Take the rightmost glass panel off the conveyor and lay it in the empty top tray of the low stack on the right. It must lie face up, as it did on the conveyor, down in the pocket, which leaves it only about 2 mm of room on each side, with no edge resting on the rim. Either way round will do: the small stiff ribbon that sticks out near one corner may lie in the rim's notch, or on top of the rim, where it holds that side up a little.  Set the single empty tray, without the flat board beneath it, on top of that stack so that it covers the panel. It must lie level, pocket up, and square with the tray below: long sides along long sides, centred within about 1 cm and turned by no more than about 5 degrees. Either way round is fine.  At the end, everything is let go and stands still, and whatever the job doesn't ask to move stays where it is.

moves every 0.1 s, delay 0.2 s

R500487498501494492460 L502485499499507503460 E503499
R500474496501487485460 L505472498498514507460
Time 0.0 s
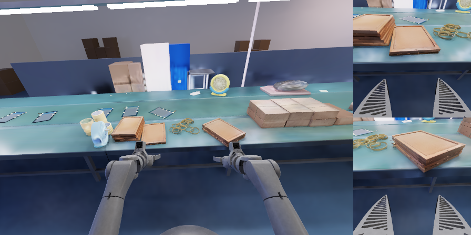C530 R565666409499565576600502500119e554604263 L450661413502563578600497500119e435603266 E500530

R502470493501483480460 L502462499498518508460
R506469492501483478460 L499461499498518508460
R504468491501481476460 L499460500498519508460
R503466492501480473460 L501461500498520508460
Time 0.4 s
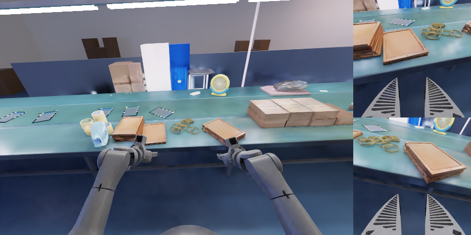C530 R562654408498563578595477521042e565604261 L453649412514566573597506476042e424597272 E500530

R503465494501478470474 L498461502499521510474
R503464495501477469494 L497461503499521511495
R505463496501475466500 L496462504500521512500
R504462496501474464500 L496463506501522512500
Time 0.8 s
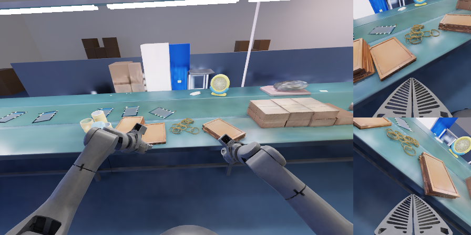C530 R558643403497564577567445549000e588598265 L457636410528571564584515447000e407583282 E500530

R504460499501473462500 L496467507501522513500
R503457503501473462500 L495467508502521513500
R501453507501471461500 L494468510503521513500
R495451508501468460500 L495471510503521513500
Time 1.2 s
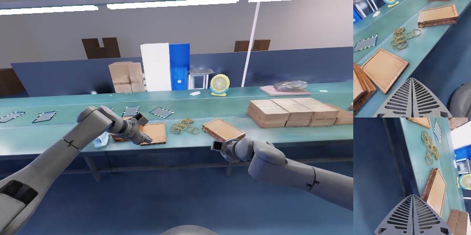C530 R554636397499569573508428569000e609579278 L458626410535577553559527424000e396563291 E500530

R487454506500466460500e512454527 L497475510504520513500
R484459505499466461500e504465523 L499477510504520513500
R481479495494466461500 L501482508504520512500
R480480495493466462500 L501483508504519511500
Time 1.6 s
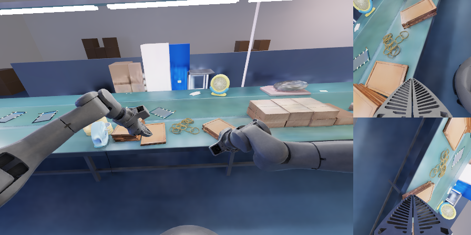C530 R549623395504571571439446558000e616559291 L458619412535582545527537411000e394550298 E500530

R479481496493466464500 L502489506504518511500e502475512
R479485494492466465500 L503491506504517511500e503475511
R479488494491467467500e476445540 L502488508505515509500
R478481499491467469500e469445539 L502491506505514509500
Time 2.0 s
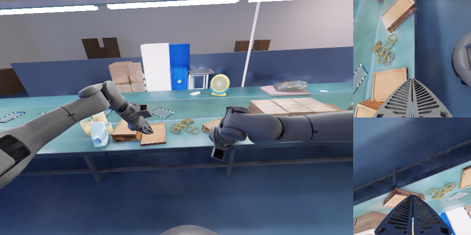C530 R542621390510577563403495522000e611546302 L460616413533586540497543410000e396542302 E500530

R476482500491468472500 L505498501504513508500
R478489496489469474500 L506500500504512507500
R480496493488472477500e457455525 L505502499504510507500e501486504
R482497493488473479500e454454520 L506503498503508506500e500485503
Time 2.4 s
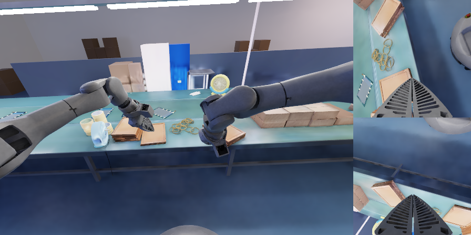C530 R534618387515582555409533476000e599528315 L461615415530587539475547415000e397537305 E500530

R482492496489475482500 L506494501505507505500
R485495494488478484500 L507497499505506504500
R488500492487481487500 L507502496504505504500
R488501492488483490500e466490506 L506504495504504503500
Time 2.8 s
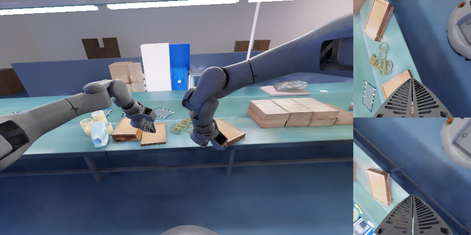C530 R527618384519587546434546441000e583516323 L463616413527587541463549421000e396535305 E500530

R491501494490485492500e472493504 L507504494504502502500
R494501494490487493500 L505505494504501502500e496495496
R496500496494493496500 L503503496e498494499
R500502496498498498500 L500495502
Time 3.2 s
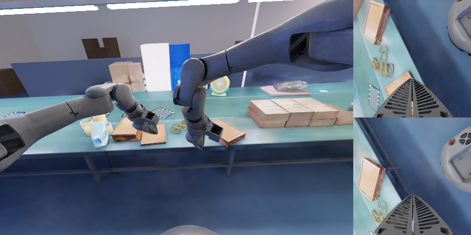C530 R522618382520591536454541422000e572513325 L466619411526586544458551425000e395535304 E500530

R501501498 L500496502
R502500499 L501498501
R501500499
hold
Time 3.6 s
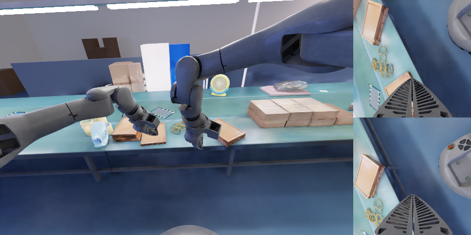C530 R522619381521591535456541420000e569514326 L466618411525586545458552425000e395534304 E500530

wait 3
B504503500
B509505499
B513507499
B517509498
B519511498
B519511498
B519512498
B519512498
